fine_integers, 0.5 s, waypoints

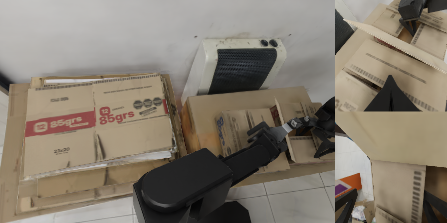R 402 -279 108, -52 24 -82, 83 -8 -55, 98. L 447 -112 153, 36 -68 -64, -89 -46 0, 0. Camera 315 322 733, 38 -15 -92, -12 -99 11
40198,-27948,10777,-19471,-16758,3367,9846,44667,-11189,15251,21370,-13034,10098,0

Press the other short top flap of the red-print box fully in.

40318,-27824,11024,-19472,-16778,3361,9980,44626,-11275,15256,21342,-13050,10093,0
